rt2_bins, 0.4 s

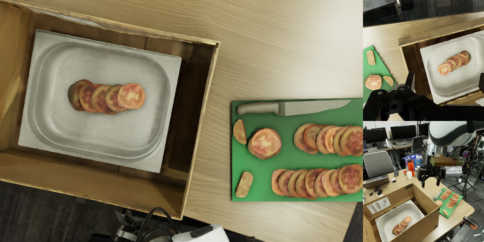R 384 139 437, -4 23 -97, 29 93 21, 83. Camera 670 83 1256, -13 4 -99, 15 -99 -6

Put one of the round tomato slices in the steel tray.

0 157 71 76 123 132 140 25
